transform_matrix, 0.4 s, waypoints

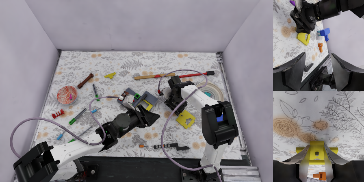R 322 -220 16, -1 0 -100, 74 -67 0, 26. L 240 -60 186, 63 -74 -24, -21 -46 87, 51. Camera -5 10 909, 46 2 -89, 2 -100 0
right matrix: 0.674 0.739 -0.008 0.322 0.739 -0.674 -0.003 -0.220 -0.008 -0.004 -1.000 0.016; gripper: 0.026
left matrix: 0.749 -0.206 0.630 0.240 0.497 -0.455 -0.739 -0.060 0.439 0.866 -0.239 0.186; gripper: 0.051

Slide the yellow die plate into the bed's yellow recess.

right matrix: 0.722 0.691 0.023 0.327 0.690 -0.722 0.046 -0.211 0.048 -0.017 -0.999 0.065; gripper: 0.000
left matrix: 0.745 -0.202 0.635 0.239 0.502 -0.457 -0.734 -0.059 0.439 0.866 -0.239 0.186; gripper: 0.026
